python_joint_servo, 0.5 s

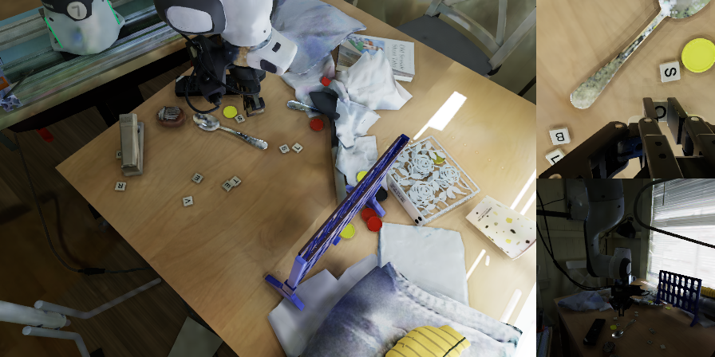R joints -15 23 35 -141 -34 157 -25, 419 198 54, -2 1 -100, -96 27 2, 17. Camera 844 -68 676, -37 28 -89, 58 81 2
arm.servo_j([-0.262, 0.399, 0.604, -2.465, -0.589, 2.741, -0.432])
arm.gripper.move(0.017)

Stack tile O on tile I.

arm.servo_j([-0.201, 0.394, 0.605, -2.472, -0.622, 2.751, -0.380])
arm.gripper.move(0.000)
